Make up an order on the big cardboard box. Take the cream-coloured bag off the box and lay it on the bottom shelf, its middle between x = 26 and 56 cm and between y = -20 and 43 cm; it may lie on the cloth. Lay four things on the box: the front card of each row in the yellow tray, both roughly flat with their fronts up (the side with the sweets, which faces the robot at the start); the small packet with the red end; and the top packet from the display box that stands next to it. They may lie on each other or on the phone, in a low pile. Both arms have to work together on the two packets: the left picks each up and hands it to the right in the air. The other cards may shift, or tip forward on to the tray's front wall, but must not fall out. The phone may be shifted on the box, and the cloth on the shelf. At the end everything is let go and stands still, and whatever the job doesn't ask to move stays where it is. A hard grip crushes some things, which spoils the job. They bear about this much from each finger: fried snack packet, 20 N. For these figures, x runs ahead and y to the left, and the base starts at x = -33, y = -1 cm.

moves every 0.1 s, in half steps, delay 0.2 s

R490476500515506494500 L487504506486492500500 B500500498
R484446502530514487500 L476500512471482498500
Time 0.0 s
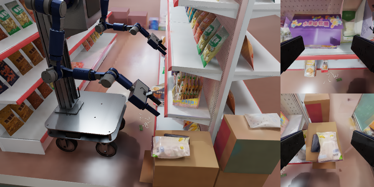C534 R525673470575565488484501401086e393626487 L554673662575566490487500401086e423626685 E500563

R470420501544522481493 L456506519455474499489
R462402502555526477493 L445508523443468501489
R458396502561526476493 L439512525441464501488
R458396500561526475495 L441508523441464499491
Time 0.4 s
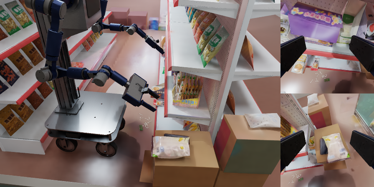C534 R519658470582557495472533410081e386626489 L545675665577562484505469405077e414626684 E500563

R456396501561528475493 L439510525439464499489
R456396501561528476494 L439510527439464501491
R456396501561528476493 L439510527441464501489
R458394500559528475494 L440508529441464499491
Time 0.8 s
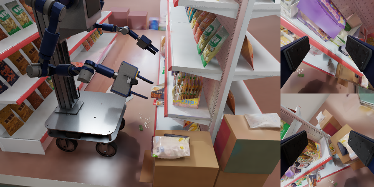C534 R509637469590543501465574442073e376625496 L532677669581554479528432433063e398622683 E500563

R458398500557528475493 L441510527441464499489
R457400498557526477495 L443508527443464501492
R467424499544520483500 L457506523460474500493
R478444501530514487500 L470504517472482500495
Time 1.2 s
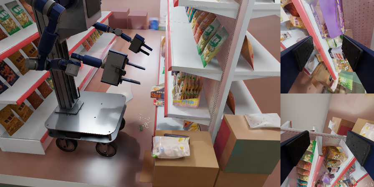C534 R500616469596527496472595487065e371623507 L520679674587545480541411478049e386618686 E500563

R490470502515508492500 L487500510486490498500
R498488502 L499498506
R502494502 L505496503
R502494502 L503496504
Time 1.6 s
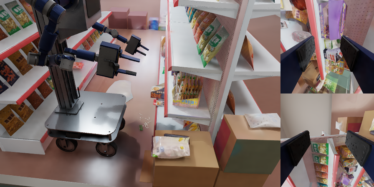C534 R497610469597523493477597501064e370622514 L516680676588543481542410493045e382615689 E500563

R502494502 L503496506
R502496502 L505496505
L502498502
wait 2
R500514500e499516496 L500512502e500514500
R500528500e499530496 L500528502e500528500
R500536500e502536498 L500536500e502536500
